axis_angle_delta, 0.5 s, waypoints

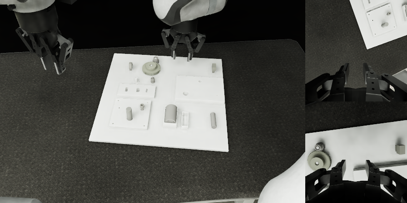R 642 -133 79, 2 0 -100, -32 -95 -1, 39. L 420 200 257, 0 0 -100, -51 -86 0, 27. Camera -124 14 706, 67 -4 -74, -8 -100 -1

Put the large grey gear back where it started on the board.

right position: 1.6 9.0 -1.1; rotation: -0.01 0.11 -0.99 10.4; gripper: 4.7
left rotation: -0.23 -0.97 0.13 0.1
